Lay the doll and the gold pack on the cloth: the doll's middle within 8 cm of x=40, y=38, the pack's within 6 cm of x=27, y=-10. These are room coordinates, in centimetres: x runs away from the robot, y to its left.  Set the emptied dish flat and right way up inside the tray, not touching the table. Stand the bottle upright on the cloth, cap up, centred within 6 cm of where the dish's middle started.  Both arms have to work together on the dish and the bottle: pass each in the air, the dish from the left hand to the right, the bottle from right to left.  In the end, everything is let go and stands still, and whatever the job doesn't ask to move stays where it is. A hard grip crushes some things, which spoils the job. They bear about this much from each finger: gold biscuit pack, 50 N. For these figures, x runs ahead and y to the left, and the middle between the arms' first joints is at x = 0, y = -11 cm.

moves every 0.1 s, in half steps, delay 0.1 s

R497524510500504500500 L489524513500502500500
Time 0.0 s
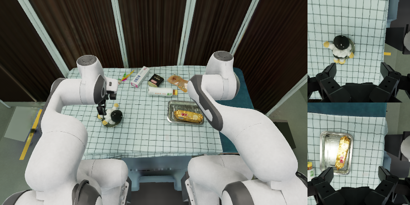C559 R562704372500600499504499400085e567619255 L437704368498600500502500400085e443619250

R493548518500508500500 L477548527500506500500
R491572526500510500500 L466574536498508500500
R491566520498510500500 L469570528496508500500
R487572521498510500500 L467578528496510500500
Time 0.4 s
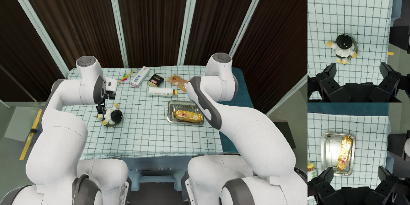C559 R562708374500600501502501400085e567618257 L435707372498600502500502400085e443618253

R485574525498512500500 L464582534496510500500
R482582529498514502500 L460588538498512500500
R485566521498512502500 L469570528498510500500
R487570521498512502500 L467574528496510500500
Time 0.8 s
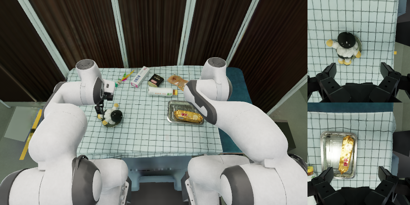C559 R561717378501600500498501400085e567615264 L431717377499600501497501400085e442614263

R487574525498514502500 L464578532496512500500
R485582527500516500500 L460586538498512500500
R487568521498512500500 L467570528498510502500
R487572521498512500495 L464574532496510502500
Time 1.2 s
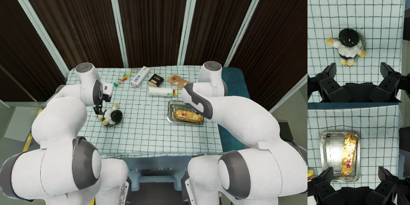C559 R559726381500600501493501400085e566613273 L427727381500600502493501400085e440612274

R489574525498514502495 L464574536496512502500
R489582527498516502500 L460580544496512500500
R491568522498512502500 L466566536496510500500
R489566519498512502500 L468566536496510500500
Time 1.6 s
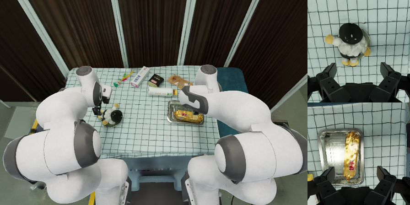C559 R558735385500600501489501401080e565612282 L422736385500600501489501401085e439611285

R489560519498512502500 L472560537498508500500
R489556521498512500500 L474556535498508500500
R489550519498510500500 L476552531498506498500
R491544520498510500500 L481548527498506498500
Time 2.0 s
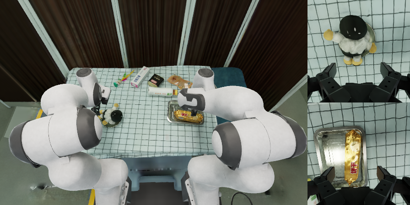C559 R557743386500600501485501401080e565611291 L419743389499600501485501401085e438612295

R493536518500508500500 L483540523
R495532516500506500500 L487534519
R495528514500506500500 L489530517
R495526514498506500500 L489528517498504498500
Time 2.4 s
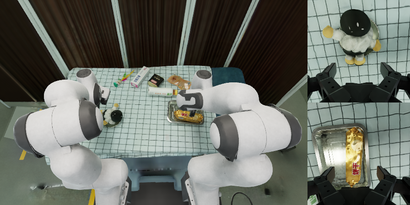C559 R556747388500600501482501402080e564611296 L417748391499600500484500401085e437613301

R495526514498506500500 L489528515
R495526514500506500500 L489528515
R497524512 L489524513
R497520510 L492520510
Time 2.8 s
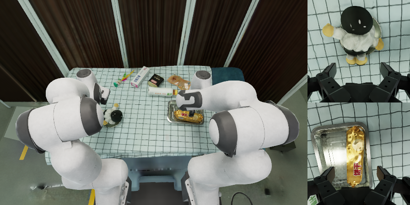C559 R556749389500600501481501402080e564612299 L416750393499600500483500401085e437614304

R498516508 L494516508
R498512506 L496514508
R498510506 L498512506
R498510506 L498512506
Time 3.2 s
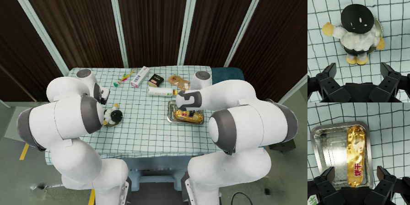C559 R556750389500600501481501402080e564612300 L415751393499600500483499402085e437614306

R498510506 L498510504
R500508504 L498508504
R500506502 L500504502
hold
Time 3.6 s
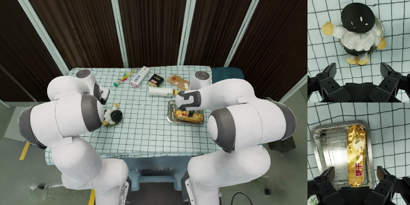C559 R555751390500600501479500402080e564612302 L415752394500600499482499402085e436614307

hold
hold
hold
hold
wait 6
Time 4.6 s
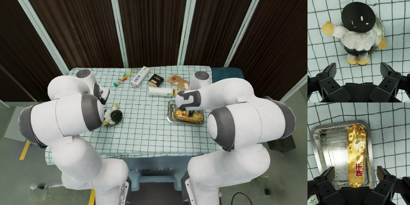C559 R555751390500600501479501402080e564612303 L415752394500600500482499402085e436615308

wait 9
R502530496 L496530498500502500500
R502560496498502500500 L494560500
R500580498 L492580502500506500500
R500598500 L490600501
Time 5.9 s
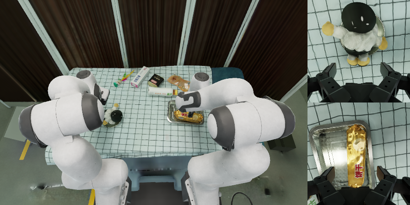C559 R555754390500600501479501402080e564613304 L415754394500600500482500402085e436615310

R500604504 L492610504
R500596508 L492602506
R501584510 L496590508
R501562512 L497566512
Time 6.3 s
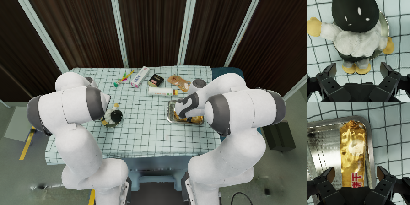C559 R555766388500600500479501402080e564615315 L414767393500600500481500402085e436619319

R503542516 L497548516
R503526518 L497530518
R503516518 L495520518
R503512516 L495514518
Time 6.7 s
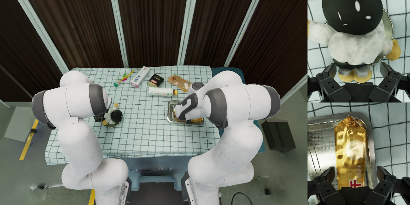C559 R555771388500600500479500402080e564618321 L414773392500600499481499402085e435621324

R503512514 L495514516
R503512510 L495514516
R502512506 L497514514
R500508504500502500460 L497514512500502500460
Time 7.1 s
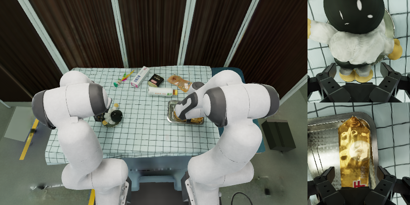C559 R556772390500600500478500402080e564618323 L414773393500600500480500402085e435622325

R498504502500502500460 L497512510500500500460
R496500500500500500460 L498508506500500500460
R496496500500500500460 L500504504500500500460
R496496498500500500460 L500500500500500500460
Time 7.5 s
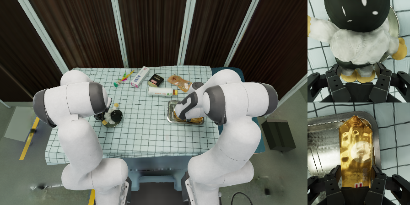C559 R556773390500600500478500403052e564619324 L413774395500600500480500402061e435623327

R498496498500500500460 L502502496500500500460
R500496498500500500460 L502504494498500500460
R500496498500500500460 L502504494498500500460
R500496498 L502504494
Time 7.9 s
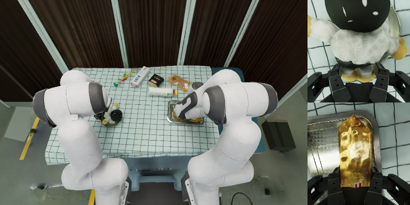C559 R555773390500600500478500402047e564619324 L413774395500600500480500402058e435623327

R500496498 L502504494
R500496498 L502504494
R500496498 L502502494
R500492498 L502498494
R500488498 L502494494
R500462498 L502468494
R500438496 L502442494
R500412494 L502414494
R498394492 L500386494
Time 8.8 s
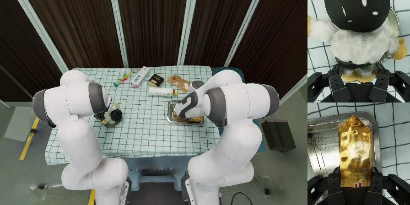C559 R556769391500600500478500403047e564618321 L414773395500600500480500402058e435622326

R497416490 L498398496
R497444488 L498418494
R497474484 L501446490
R497494482 L503466486
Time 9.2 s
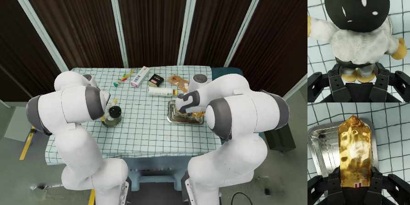C559 R556758392501600502476502403047e564614310 L413763396501600500478500402058e435619319

R497502484496496502490 L503476484
R497502488496496502490 L503476484
R496500492 L503476488
R500498496 L500478492
